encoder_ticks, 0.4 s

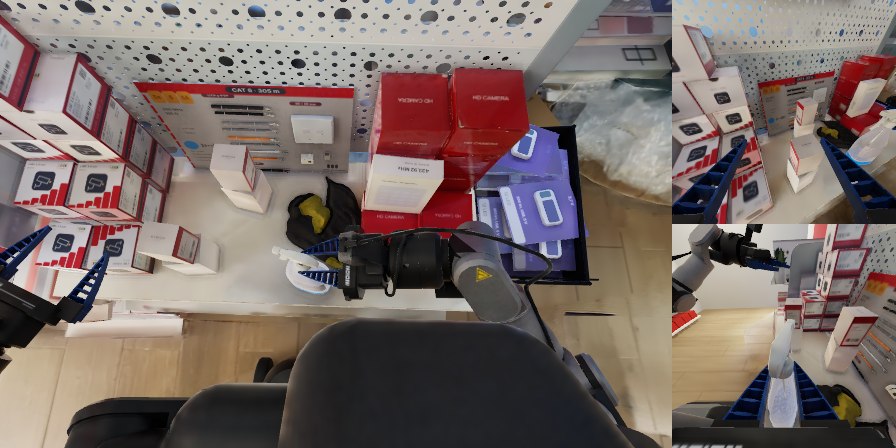R joints -15 -31 22 -127 98 -65 44, 248 77 226, -1 94 -34, 100 0 -1, 29. L joints 26 23 70 -122 -66 -81 -38, 243 421 321, 90 -36 -25, -37 -93 0, 101. Camera 145 21 838, 28 1 -96, 4 -100 0
1879,1700,2296,604,3166,1311,2549,29,2345,2310,2847,663,1299,1132,1616,101

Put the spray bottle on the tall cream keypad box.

1866,1696,2287,587,3166,1303,2575,10,2345,2310,2847,663,1299,1132,1616,101
